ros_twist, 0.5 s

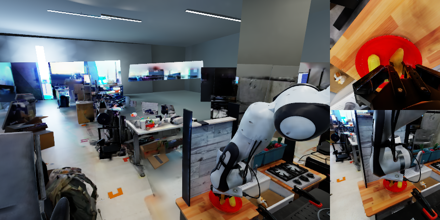R 581 107 144, 13 -14 -98, 63 78 -2, 21. Camera 12 705 841, 89 -38 -23, -39 -92 0

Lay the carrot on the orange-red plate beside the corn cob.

twist: {linear: {x: -0.001, y: 0.000, z: 0.002}, angular: {x: 0.00, y: 0.00, z: 0.01}}
gripper: {position: 0.049}
